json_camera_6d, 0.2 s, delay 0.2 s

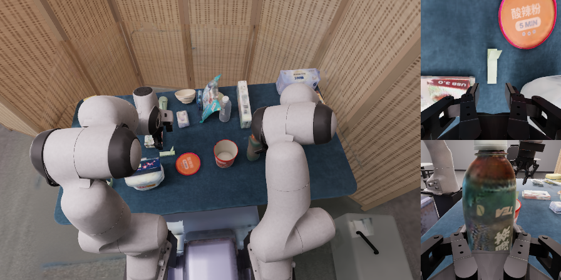R 203 24 1118, -93 35 11, -26 -83 49, 53. L -237 15 1165, 2 59 80, 13 80 -59, 38. Camera 1117, -1 -49 -87
{"right": {"position": [0.203, 0.024, 1.118], "rotation": [-0.262, -0.425, -0.867, -0.257, -0.835, 0.487], "gripper": 0.053}, "left": {"position": [-0.237, 0.015, 1.165], "rotation": [0.991, -0.120, 0.058, 0.131, 0.795, -0.592], "gripper": 0.038}}

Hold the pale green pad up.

{"right": {"position": [0.203, 0.028, 1.123], "rotation": [-0.262, -0.420, -0.869, -0.260, -0.836, 0.483], "gripper": 0.014}, "left": {"position": [-0.234, 0.042, 1.201], "rotation": [0.990, -0.126, 0.062, 0.138, 0.795, -0.591], "gripper": 0.031}}
